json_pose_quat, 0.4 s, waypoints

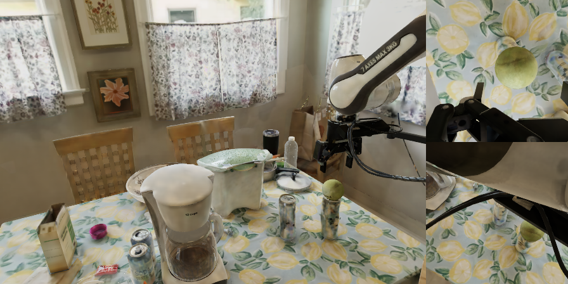R 396 -270 256, 1 0 -100, 58 82 0, 88. Camera 153 554 679, 63 -68 -36, -75 -66 -6
{"arm": {"position": [0.396, -0.270, 0.256], "rotation": [0.004, 0.303, 0.953, -0.001], "gripper": 0.088}}

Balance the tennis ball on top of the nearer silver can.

{"arm": {"rotation": [0.001, 0.301, 0.954, 0.001]}}
